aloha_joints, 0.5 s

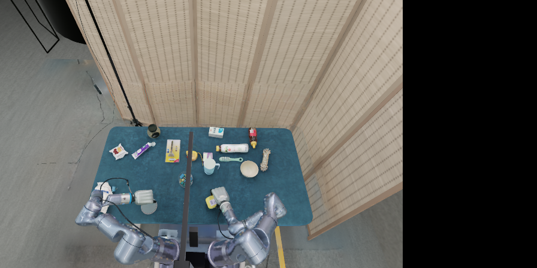R joints 44 -97 3 -123 -35 85 -56, 291 -104 74, -17 43 -89, 92 39 1, 65, tips -30 87 120, -44 142 130, -41 81 83, -52 85 62, -65 76 51. L joints -31 -77 -2 -45 153 76 -14, 278 297 31, 1 0 -100, 26 -97 0, 0, tips -16 100 98, -3 110 139, 11 77 95, 23 85 78, 40 86 69. Camera -98 -38 1365, 56 2 -83, 3 -100 0
[-0.546, -1.351, -0.039, -0.793, 2.668, 1.332, -0.247, 0.00, -0.016, 0.100, 0.098, -0.003, 0.110, 0.139, 0.011, 0.077, 0.095, 0.023, 0.085, 0.078, 0.040, 0.086, 0.069, 0.771, -1.690, 0.060, -2.148, -0.618, 1.492, -0.976, 0.64, -0.030, 0.087, 0.120, -0.044, 0.142, 0.130, -0.041, 0.081, 0.083, -0.052, 0.085, 0.062, -0.065, 0.076, 0.051]

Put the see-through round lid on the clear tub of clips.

[-0.541, -1.438, -0.036, -0.668, 2.673, 1.369, -0.257, 0.00, -0.016, 0.100, 0.098, -0.003, 0.110, 0.138, 0.011, 0.077, 0.095, 0.023, 0.085, 0.078, 0.040, 0.086, 0.069, 0.770, -1.682, 0.061, -2.150, -0.611, 1.482, -0.974, 0.86, -0.032, 0.080, 0.124, -0.043, 0.149, 0.130, -0.041, 0.081, 0.083, -0.052, 0.085, 0.062, -0.065, 0.076, 0.051]
